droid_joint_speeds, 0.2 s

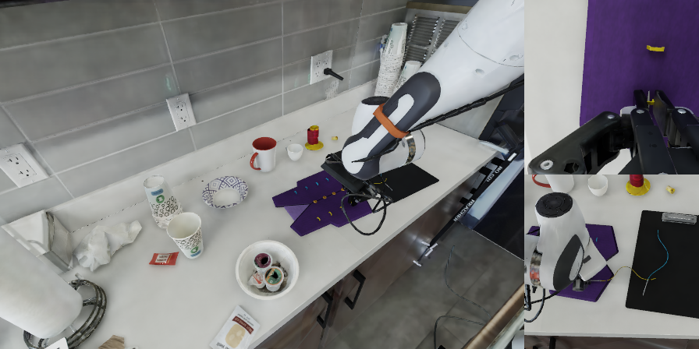R joints 17 24 -16 -134 13 157 80, 509 -5 18, -1 -1 -100, 100 -1 -1, 13. Camera 159 500 631, 67 -35 -65, -51 -86 -6

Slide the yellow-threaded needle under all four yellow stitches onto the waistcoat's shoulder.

[-0.01, -0.01, 0.01, 0.00, -0.01, 0.00, -0.15, 1.00]
